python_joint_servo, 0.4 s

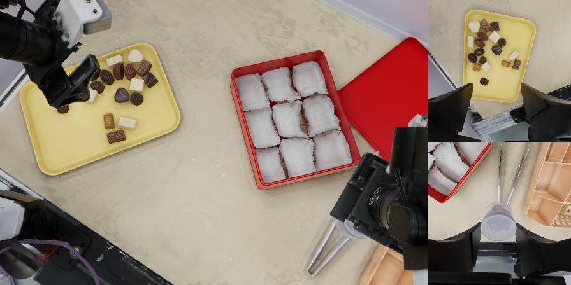R joints 25 96 91 -69 8 22, 306 -171 169, 28 -3 -96, 3 -100 4, 57. L joints 17 74 71 -64 20 40, 264 348 179, 43 -23 -88, -45 -89 1, 87. Camera 153 -2 751, 22 14 -96, 53 -85 0
right.servo_j([0.434, 1.679, 1.592, -1.210, 0.145, 0.376])
right.gripper.move(0.057)
left.servo_j([0.301, 1.298, 1.242, -1.123, 0.353, 0.696])
left.gripper.move(0.087)

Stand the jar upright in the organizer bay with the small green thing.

right.servo_j([0.243, 1.706, 1.682, -1.222, 0.082, 0.246])
right.gripper.move(0.046)
